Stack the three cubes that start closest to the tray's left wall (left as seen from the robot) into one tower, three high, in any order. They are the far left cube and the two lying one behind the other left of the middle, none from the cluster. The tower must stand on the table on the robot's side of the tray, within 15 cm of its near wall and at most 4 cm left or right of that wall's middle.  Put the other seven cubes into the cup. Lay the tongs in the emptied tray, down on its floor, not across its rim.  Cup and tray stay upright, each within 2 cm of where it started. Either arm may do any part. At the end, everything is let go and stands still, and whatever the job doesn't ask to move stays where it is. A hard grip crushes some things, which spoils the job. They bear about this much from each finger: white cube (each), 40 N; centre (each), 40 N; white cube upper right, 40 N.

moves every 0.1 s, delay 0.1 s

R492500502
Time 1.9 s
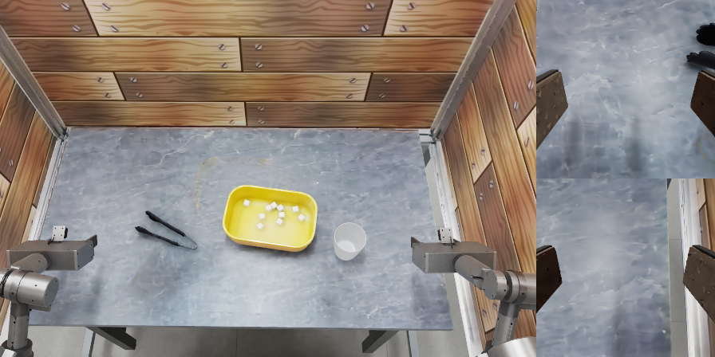C561 R595766348497581558600502502078e599760233 L380765351501581558600499499079e374760236

R484497504 L496502499
R465496508498500500500 L496502499
R450495512497499500500 L498502499
R438493515497498500500 L498502499
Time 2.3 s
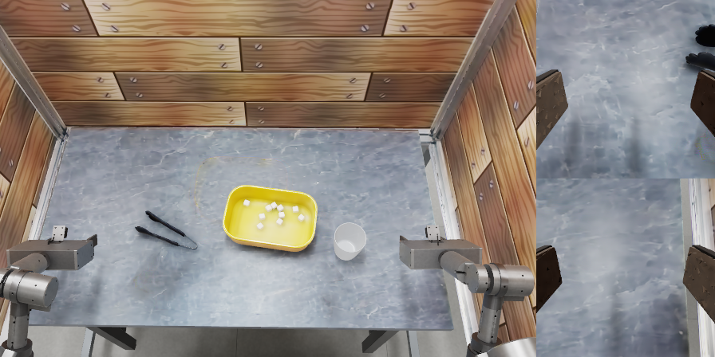C561 R583766351497583555600501503078e595762243 L380765351502581559600499499079e374760236

R434493516495498500500 L497502499
R431493517493498499500
R431492517492498499500
R430492516492498499500
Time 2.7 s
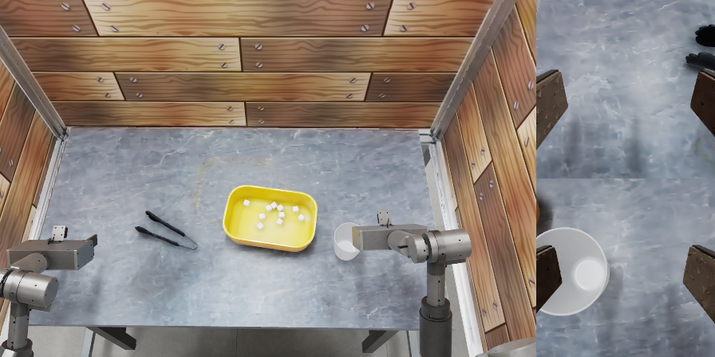C561 R559766357498588547600500505078e584764262 L380765351502581559600499499079e374760236

R431492516491498499500
R431493516491497499500
R431492517492498500500
R431493516493498500500
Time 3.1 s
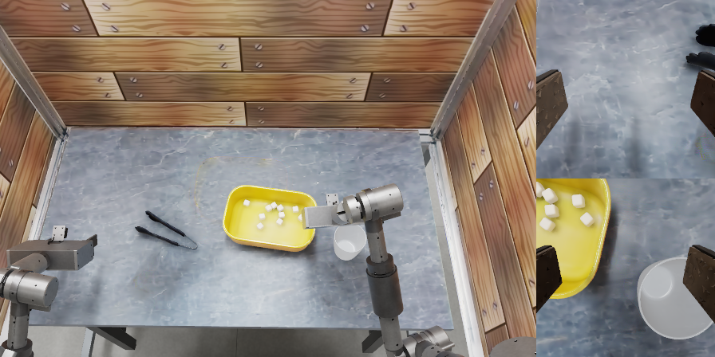C561 R531765364498594534600499508078e566757284 L380765351501581558600499499079e374760236

R431493515494498500500e466471536
R437493514496499500500e472472533
R443493514497499500500
R459494510
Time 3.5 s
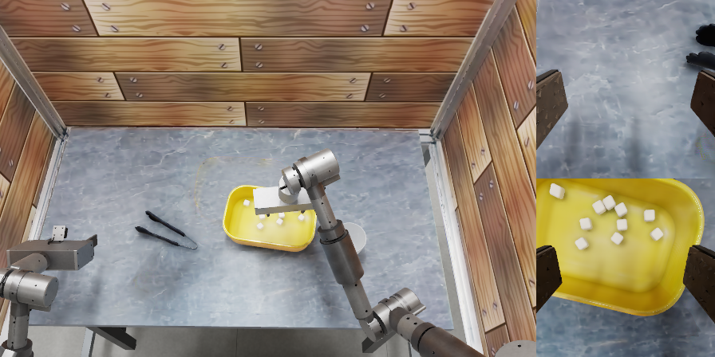C561 R504764370499597525600499510078e553747297 L380765351501581558600499499079e374760236

R474495506
R488496503e499493510
R497497501e503497508
R500498501
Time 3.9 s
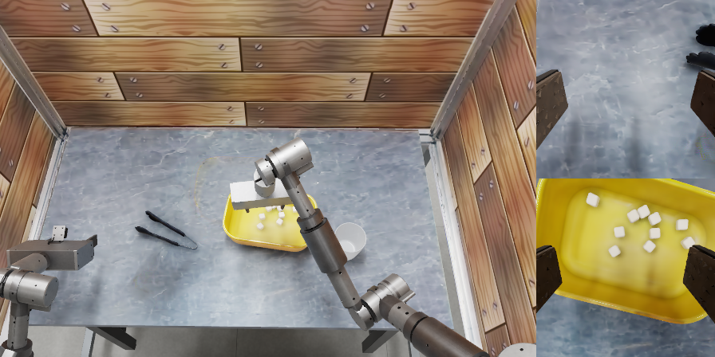C561 R495763372498597524599499511078e548742301 L380765351501581558600499499079e374760236

R500498500
R500498500
R500498501
hold
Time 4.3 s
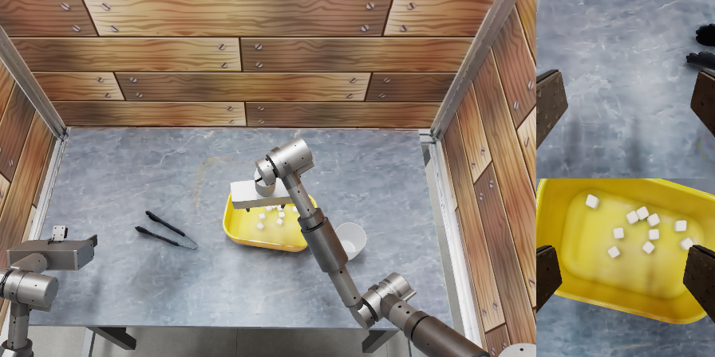C561 R495763372498597524599500510078e548742302 L380765351501581558600499499079e374760236

hold
R499506500499498500460
R497513499498497499460
R495529499495489498470
R494542498492481497487
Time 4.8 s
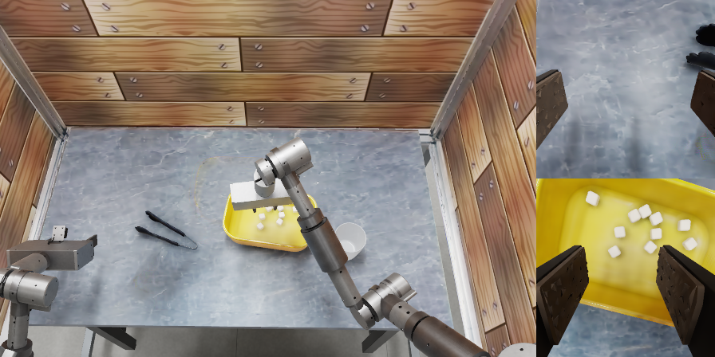C561 R493768372497598521598499518036e549742303 L380765351501581558600499499079e374760236

R496547498487473495494e511495517
R496546498484466494500e508486526
R499531501490476496500
R499519501495489498500
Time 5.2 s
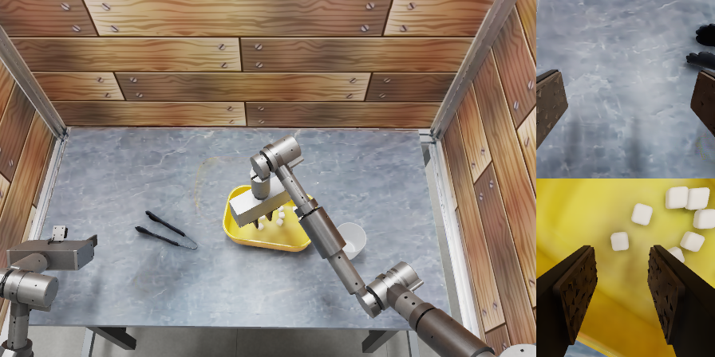C561 R492785371499600502585499553031e552740307 L380765351501581558600499499079e374760236

R499509500498496499500
hold
hold
hold
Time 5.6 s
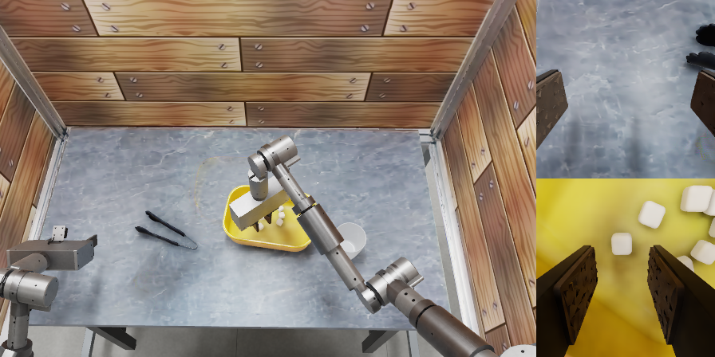C561 R492789371500600499581500558031e552739309 L380765351501581558600499499079e374760236

hold
R500506500500499500500
R500512500500498500500
R500514501
R500515500
R500514500
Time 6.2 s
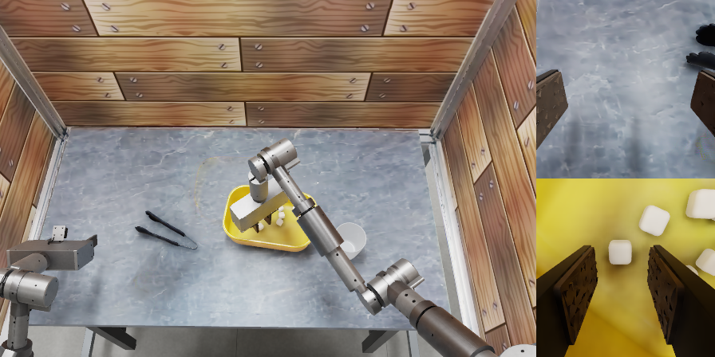C561 R492793372500600500580500559031e552740308 L380765351501581558600499499079e374760236

R500512500
R500506500500499500495
R500502500500499500495
R500500500500500500492
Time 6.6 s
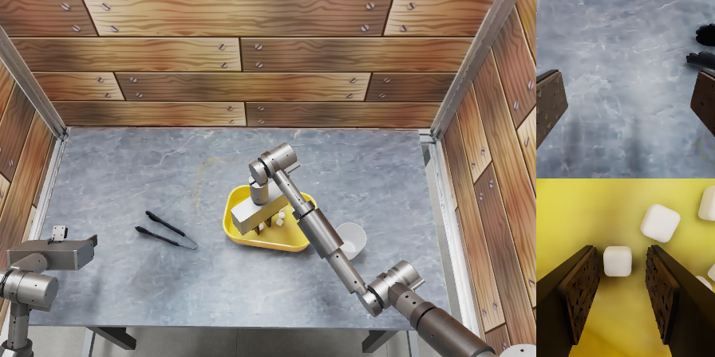C561 R492797372500600500580500560028e553740307 L380765351501581558600499499079e374760236

R500500500500500500492
R500500500500500500492
R500500500500500500492
R500500500500500500492
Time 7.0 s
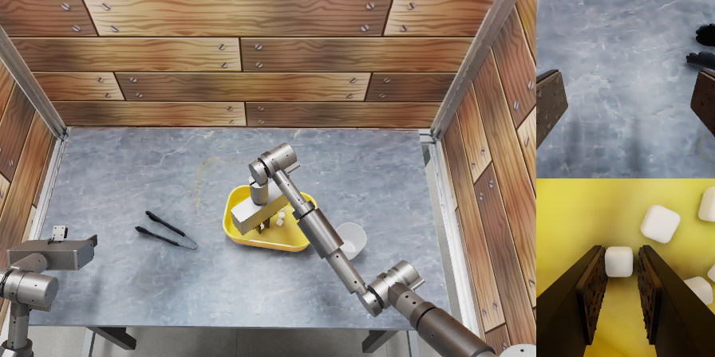C561 R492797372500600500580500560017e553740307 L380765351501581558600499499079e374760236

R500500500500500500494
hold
hold
R500493499500500500495
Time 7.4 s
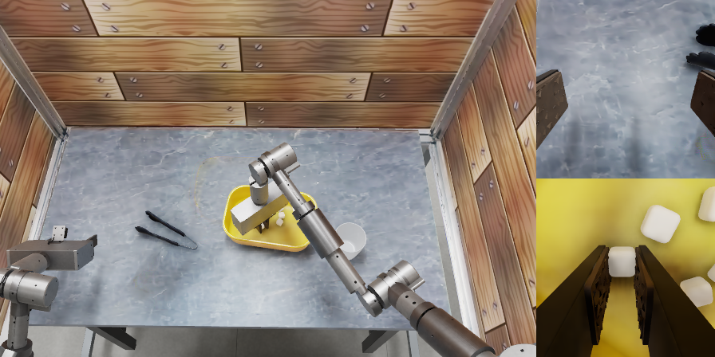C561 R492797372500600500580500560014e552740307 L380765351501581558600499499079e374760236

R500485499500500500506
R500471499500498500500
R500458499500495500500
R501458485500484500500
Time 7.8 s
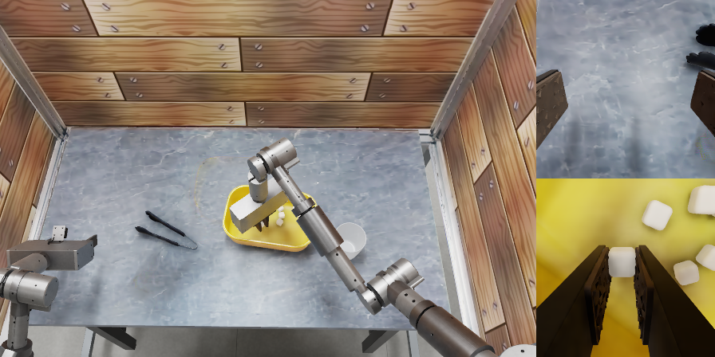C561 R492789370501600499578500562014e552739308 L380765351501581558600499499079e374760236

R501462471500474500500
R503478453500465500500
R503491440500459500500
R504510441500460500500
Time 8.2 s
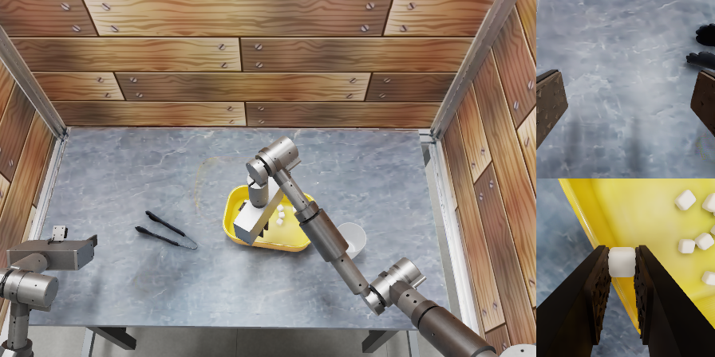C561 R492775356500600500545500589014e555742307 L380765351501581558600499499079e374760236

R503523447500462500500
R503535466499474500500
R502542484500485500500
R502533495500493499506
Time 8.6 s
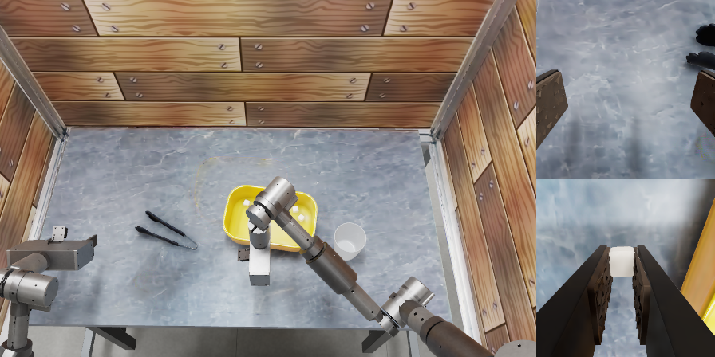C561 R493785338500600500500500600012e562751299 L380765351501581558600499499079e374760236

R501522498
R500511500
R500503500500500501506
hold
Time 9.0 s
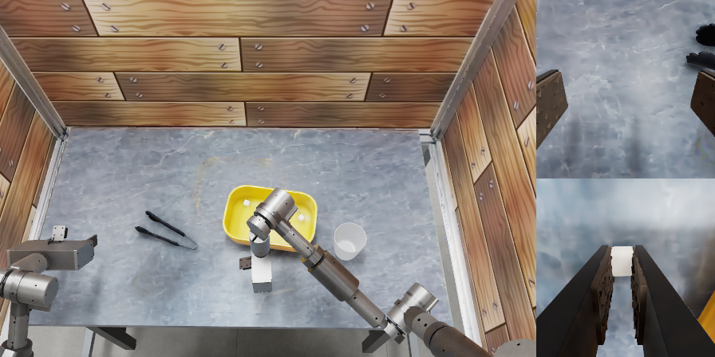C561 R493793337501600499496501600009e565753296 L380765351501581558600499499079e374760236

hold
R500500500500500500506
hold
hold
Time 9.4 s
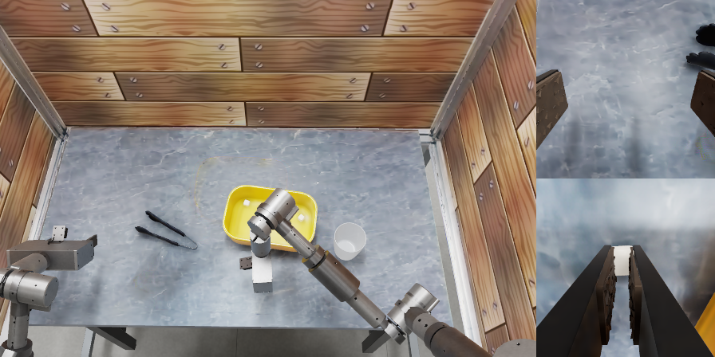C561 R493794337500600499496501600007e565753296 L380765351501581558600499499079e374760236

R500500500500500500506
hold
hold
hold
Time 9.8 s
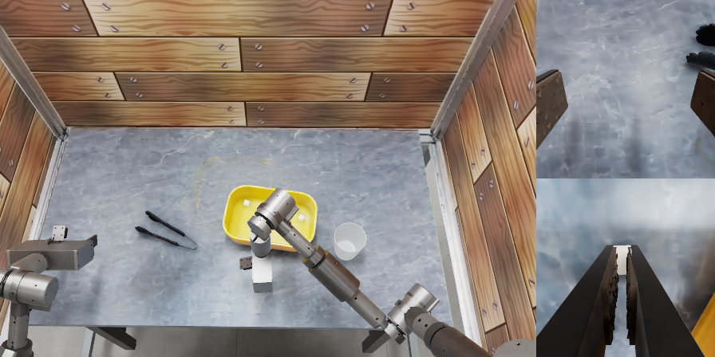C561 R493794337500600499496501600004e565753296 L380765351501581558600499499079e374760236

hold
R500493500
R500487500
R498474501
R496463503
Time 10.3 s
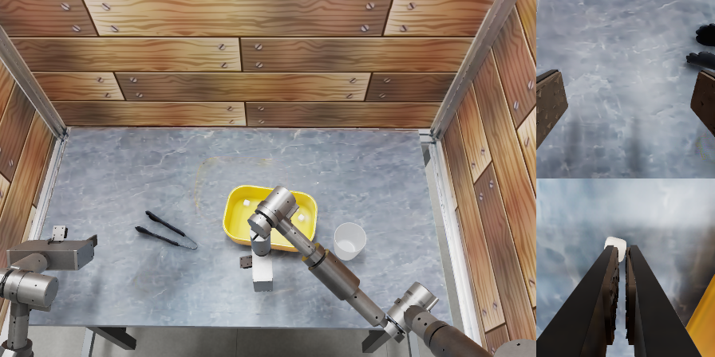C561 R493790337501600499496501600004e564752297 L380765351501581558600499499079e374760236

R490471510500500500532
R484485515500500500532
R482507516500500500515
R482523516
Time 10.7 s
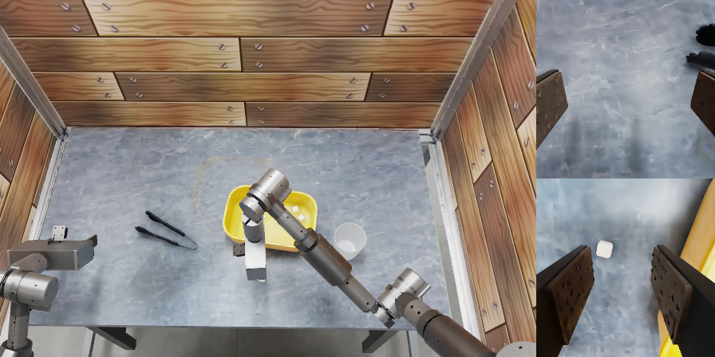C561 R489781342500600499496501600036e559747303 L380765351501581558600499499079e374760236

R490524509
R496517503
R500509500
R501503500
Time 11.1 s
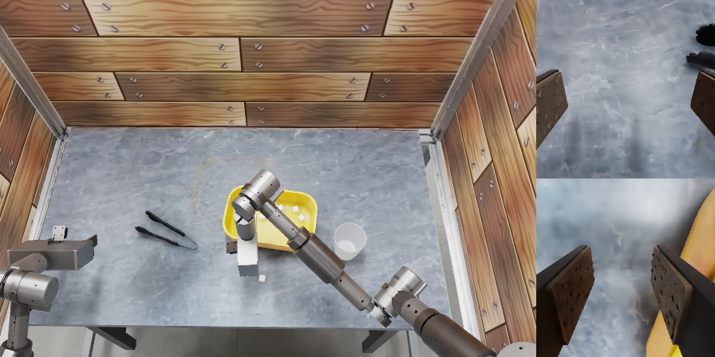C561 R485789345500600499496501600035e557746303 L380765351501581558600499499079e374760236

hold
hold
R500493500
R500485500
R498472502501514500500
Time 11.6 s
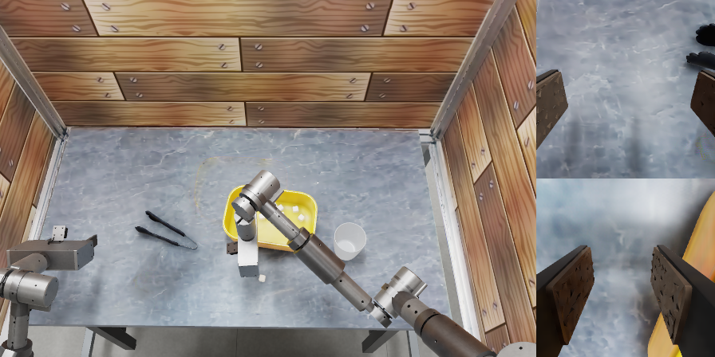C561 R485788345501600499496501600035e556746303 L380765351501581558600499499079e374760236

R496462503501527500500
R492469504500538500500
R490480506500546500500
R489491507500547500500
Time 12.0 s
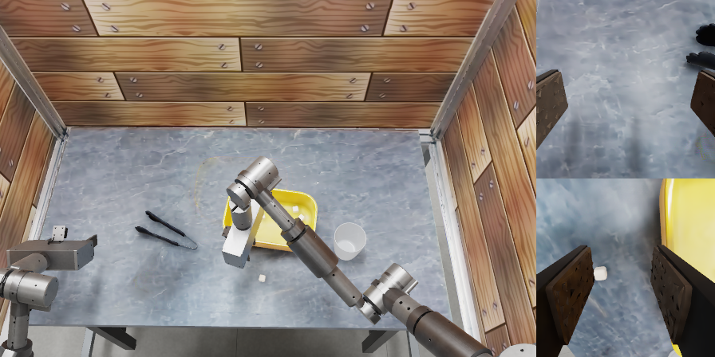C561 R483774347501600500549500587036e549741303 L380765351501581558600499499079e374760236

R488497507500547500500
R489506507500547500500
R490513506500547500500
R492527504500540500500
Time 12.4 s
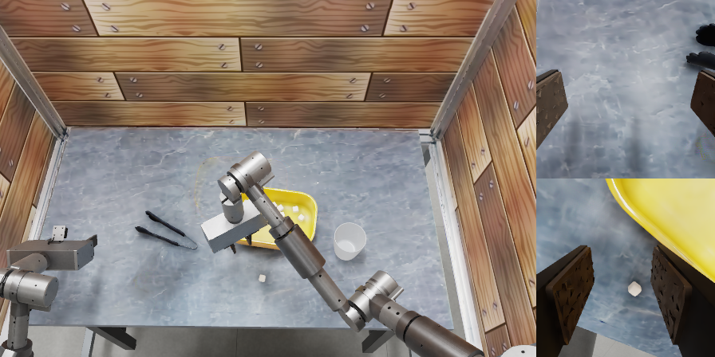C561 R479775351501600500591499541035e542739299 L380765351501581558600499499079e374760236

R494538503500532500500e503507492
R498532501499517500500e509507500
R501521501499504500500
R501510500
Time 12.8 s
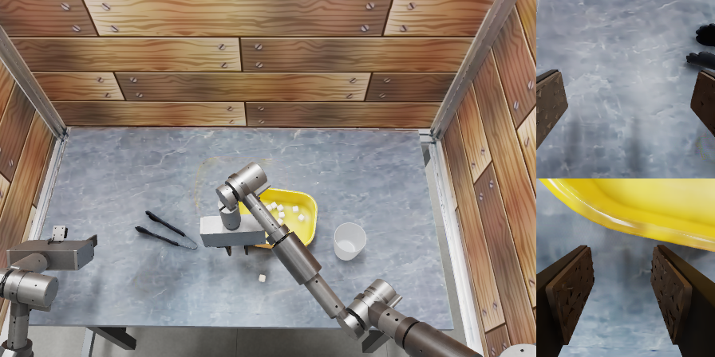C561 R477788351501600499600499505036e541741296 L380765351501581558600499499079e374760236

R500503500
hold
hold
R505500495500493500500
R509500491500487500500
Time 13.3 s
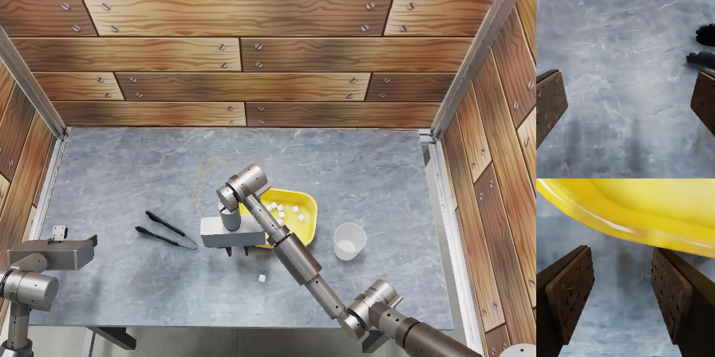C561 R477789351501600499600499507036e542742296 L380765351501581558600499499079e374760236

R513501487500473500500
R516501485500460500500e527514506
R516501486500457500500e529511511
R514501489500457500500
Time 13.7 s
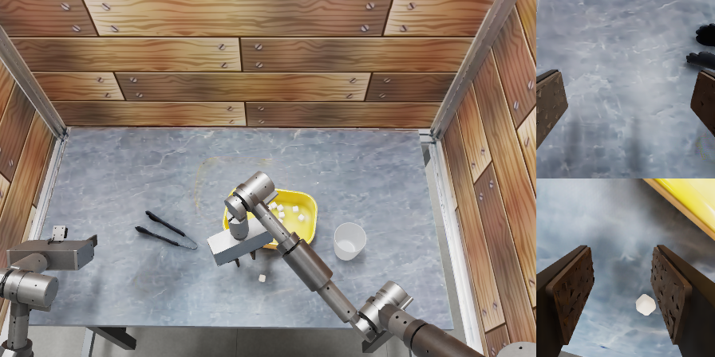C561 R483789345500600499582500558036e551746297 L380765351501581558600499499079e374760236

R513501490500456500500
R513500490500456500500
R515500487500457500500
R516501485501457500500
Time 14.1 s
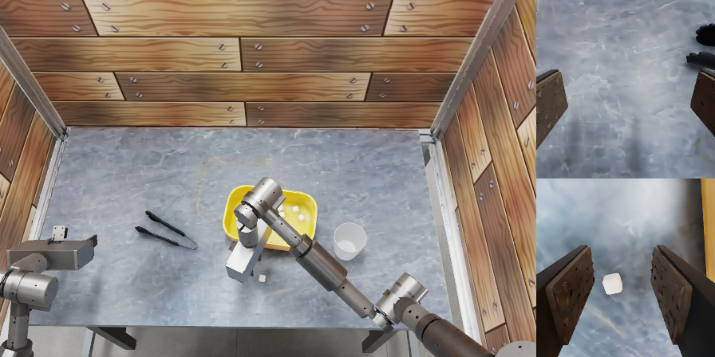C561 R487789341500600499536501593036e559749300 L380765351501581558600499499079e374760236

R515501487500469500500
R513501490500482500500
R507501495500492500500
R502501498
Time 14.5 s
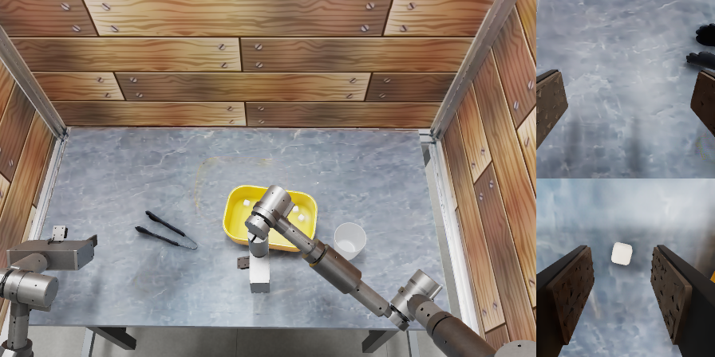C561 R492789335500600500497500600036e567750302 L380765351501581558600499499079e374760236

hold
hold
R501506501500505500500
R501512501500510500500
R501515500500508499500
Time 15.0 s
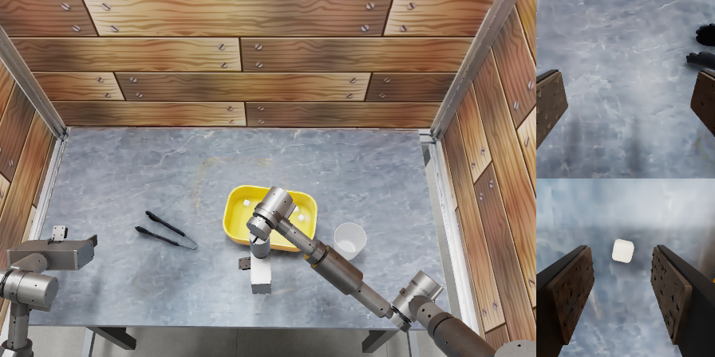C561 R493791336500600500501500600036e568751301 L380765351501581558600499499079e374760236

R500516500500504500500
R500514500
R500512499
R500506500500501500495
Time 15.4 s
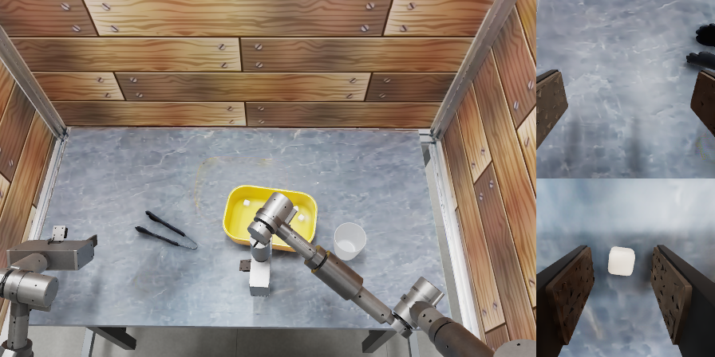C561 R493797336500600500506500600036e569753299 L380765351501581558600499499079e374760236

R500502500500501500495
R500500500500500500492
R500500500500500500492
R500500500500500500492
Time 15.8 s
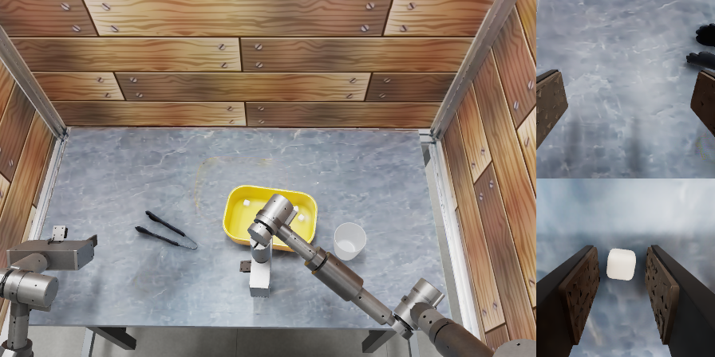C561 R493798336500600500507500600027e569753298 L380765351501581558600499499079e374760236

R500500500500500500492
R500500500500500500492
R500500500500500500492
R500500500500500500493
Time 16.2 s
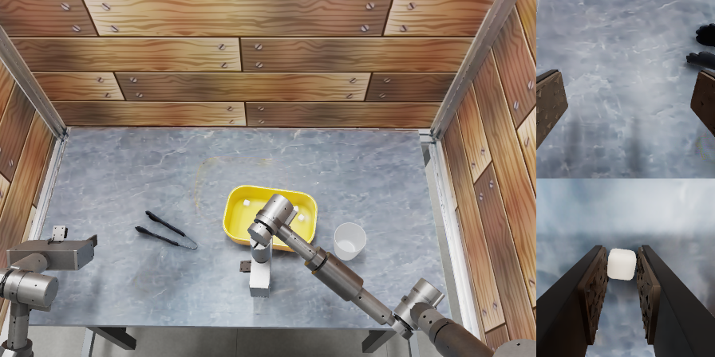C561 R493798336500600500507500600017e569753298 L380765351501581558600499499079e374760236

R500500500500500500495
hold
R500492500500500500495
R500484500500500500506
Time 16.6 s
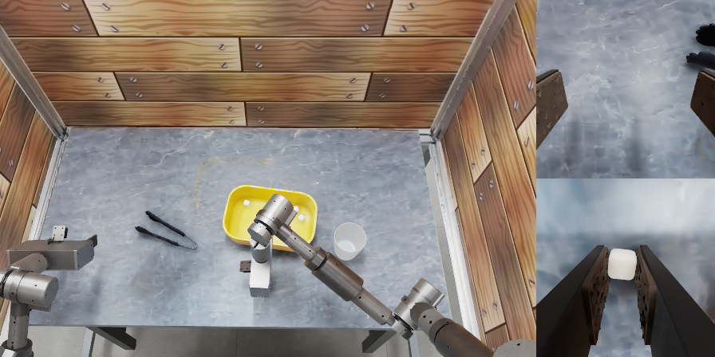C561 R493798336500600500507500600015e569753299 L380765351501581558600499499079e374760236

R499470501500499500500
R499459501500497500500
R498468503500495500500
R497483505500493500500
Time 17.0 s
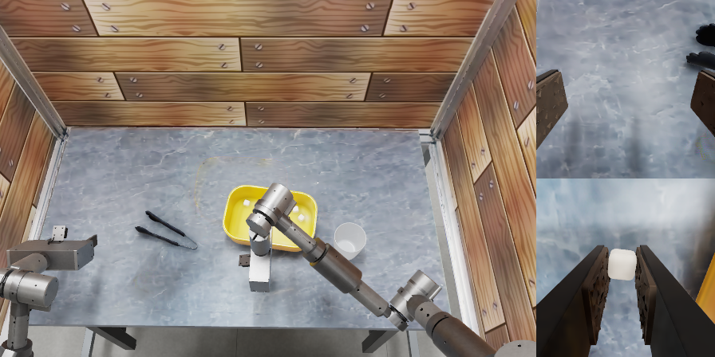C561 R493785336500600500505500600015e567750302 L380765351501581558600499499079e374760236

R498508504500494500500
R498528503500496500500
R500529501e504509487
R501522500e502508488
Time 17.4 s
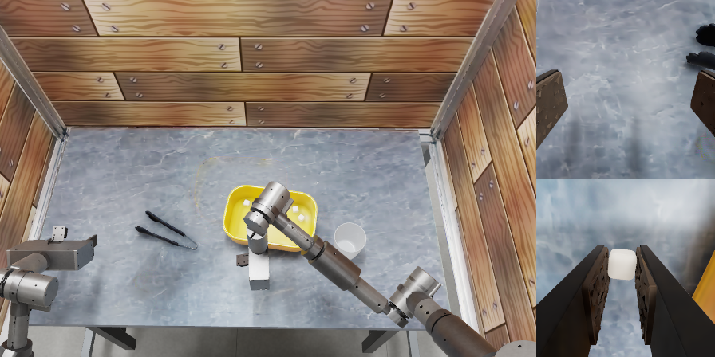C561 R492789337501600500497500600015e567750303 L380765351501581558600499499079e374760236

R500511499
R500503500
hold
hold
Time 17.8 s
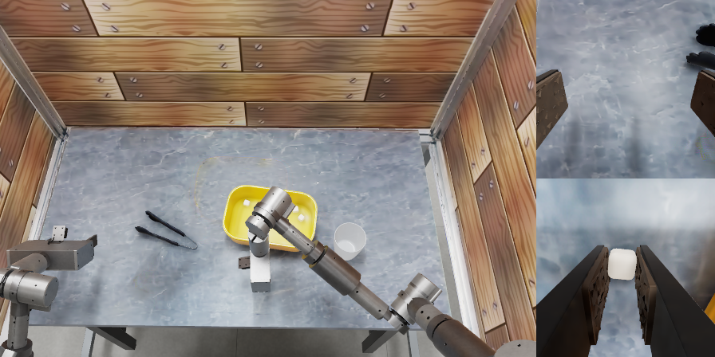C561 R492794337501600499497501600015e567751301 L380765351501581558600499499079e374760236

R500504499
R501508500
R502508500
R501507500500499500500
R500506500
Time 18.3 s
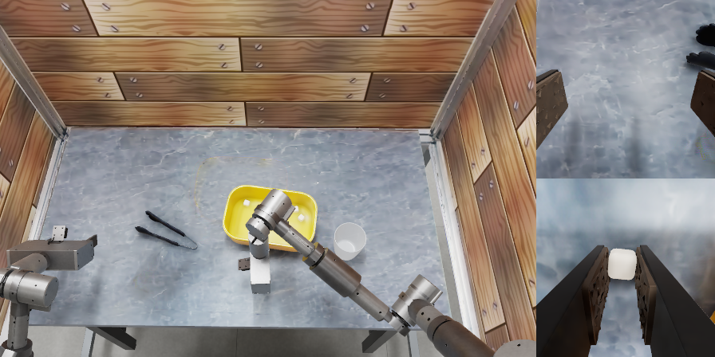C561 R492796337500600500497500600015e568752300 L380765351501581558600499499079e374760236

R500505500
R501503500500500500516
R500501500500500500516
R500500500500500500506
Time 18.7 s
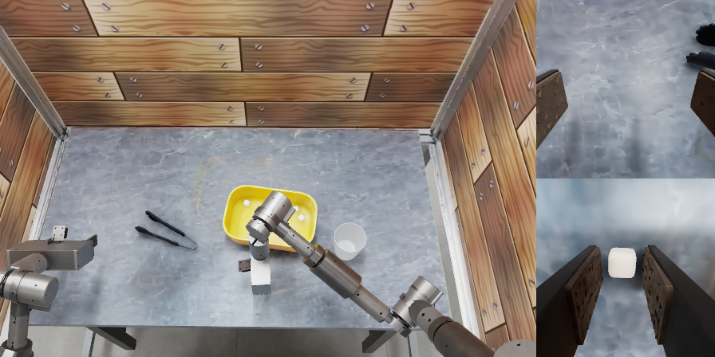C561 R492798337500600499496501600028e568752299 L380765351501581558600499499079e374760236

hold
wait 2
R500493500
R500486500
R500471501500503500500
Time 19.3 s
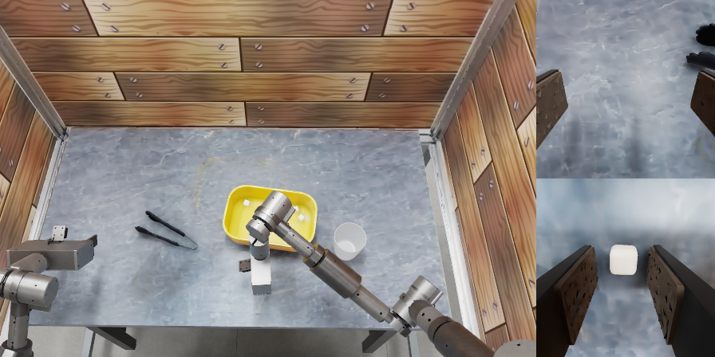C561 R492795337501600499496501600031e567751300 L380765351501581558600499499079e374760236

R500459502501506500500
R499459516501519501500
R499464530501532501500
R499477545501541502500
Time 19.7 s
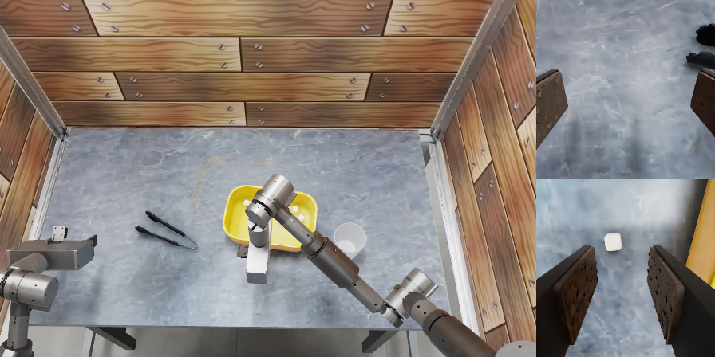C561 R493779344500600501524499597031e562747304 L380765351501581558600499499079e374760236

R499488555501546502500e478484507
R499500558501547502500e478483507
R498507559501547502500
R499519549501541501500
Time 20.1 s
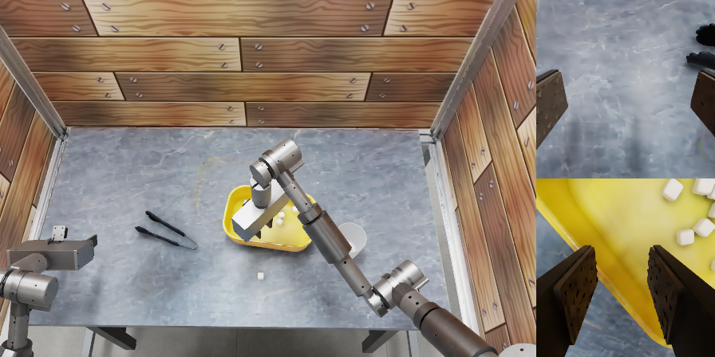C561 R493778365499600503576499565031e555741308 L380765351501581558600499499079e374760236

R499526538501534501500
R499524520500521500500
R500518508500510500500
R500509502500504500500
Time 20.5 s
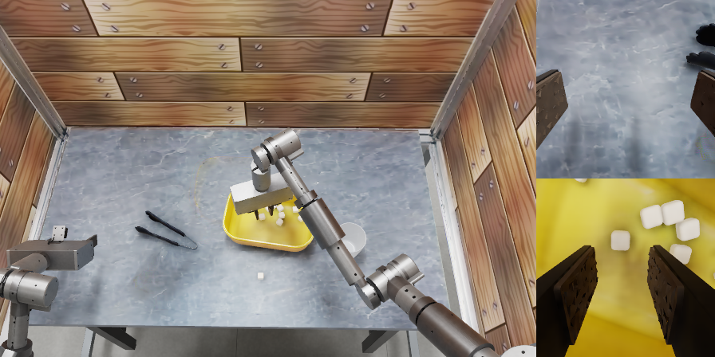C561 R493787378499600505596499527031e551737310 L380765351501581558600499499079e374760236

R500502500
hold
hold
R500507500
R499513500501501501500
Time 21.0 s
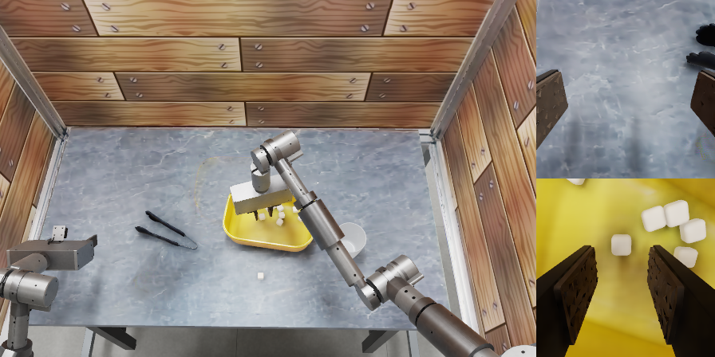C561 R492789378499600505596499526031e551738310 L380765351501581558600499499079e374760236

R499515500
R500516500
R500515500
R500512500
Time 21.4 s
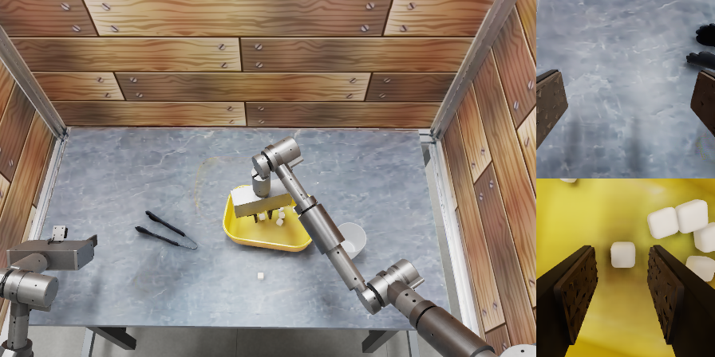C561 R492795378499600505597500525031e552739308 L380765351501581558600499499079e374760236

R500506500500500500495
R500502500500500500495
R500501500500500500492
R500500500500500500492
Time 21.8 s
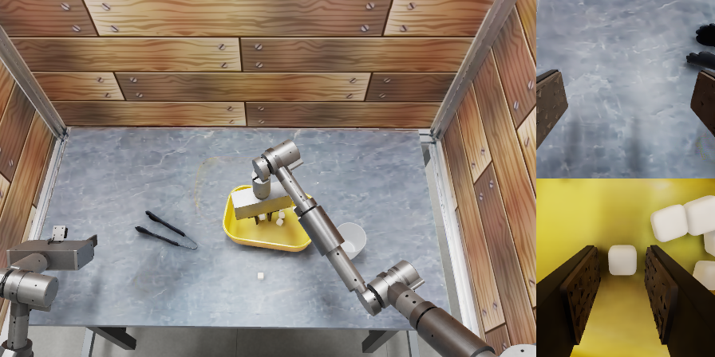C561 R492797378499600505597500525026e552740308 L380765351501581558600499499079e374760236

R500500500500500500492
R500500500500500500492
R500500500500500500492
R500500500500500500494
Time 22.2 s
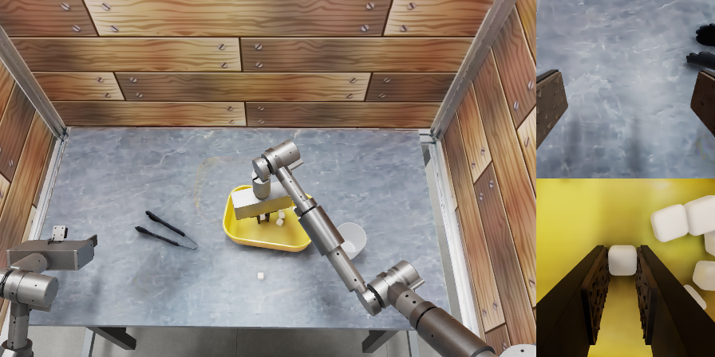C561 R492797378499600505597500525014e552740308 L380765351501581558600499499079e374760236

hold
hold
R500493500500500500495
R500485499500500500506
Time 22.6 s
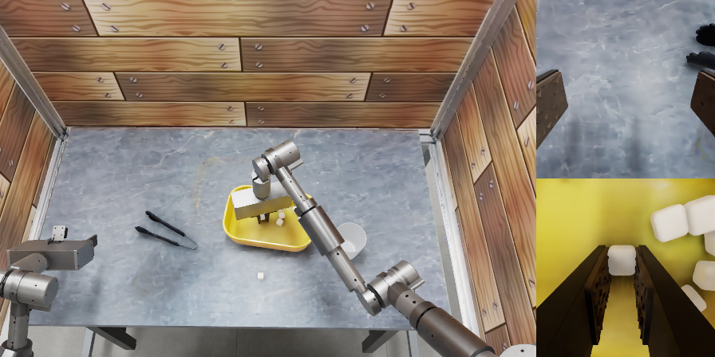C561 R492797378499600505597500525014e552740308 L380765351501581558600499499079e374760236

R501470495500494500500
R501457493500489500500
R501459476500474500500
R502465459500460500500
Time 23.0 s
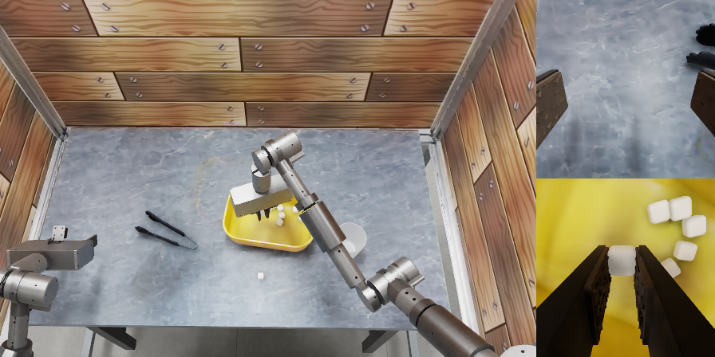C561 R492783375498600505592500539014e553739309 L380765351501581558600499499079e374760236

R504479445500454500500
R505489439500452500500
R504503440500452499500
R503511444500452500500
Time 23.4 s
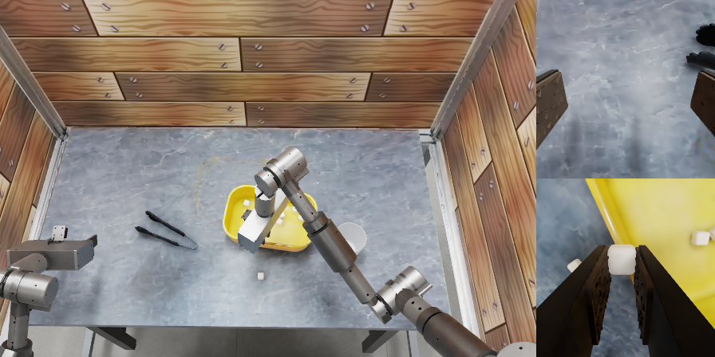C561 R493775352495600503546500589014e559746304 L380765351501581558600499499079e374760236

R502526461499463500500
R501537476500473500500
R500531489500486500500
R500522497500497500500
